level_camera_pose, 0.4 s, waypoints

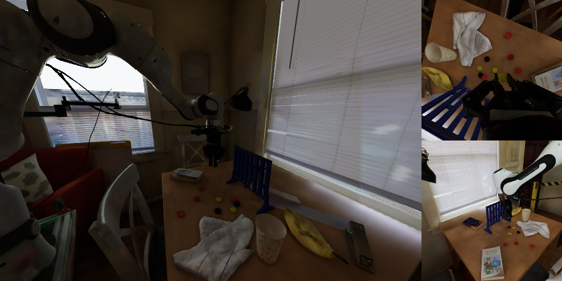R 11 263 571, -4 97 -26, -73 15 67, 30. Camera 453, 0 24 97, 100 0 0
R503566393496597474427515567030

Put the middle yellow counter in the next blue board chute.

R520546394529595507445511583000
